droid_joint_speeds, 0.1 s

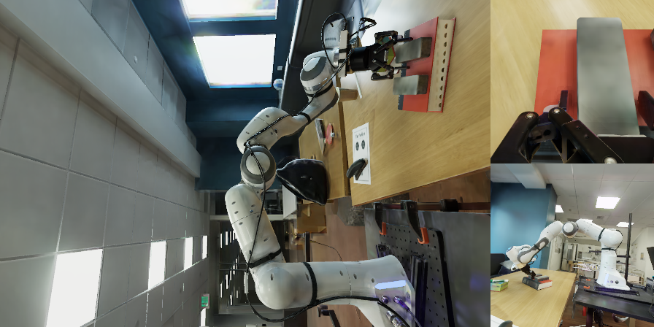R joints 8 69 -1 -65 -38 103 -42, 650 -61 59, -27 -65 -71, -92 38 0, 73. Camera 208 -823 499, 16 99 5, 0 5 -100

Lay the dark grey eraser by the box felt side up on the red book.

[0.00, -0.55, 0.02, -0.52, -0.01, -0.01, 0.02, 0.00]
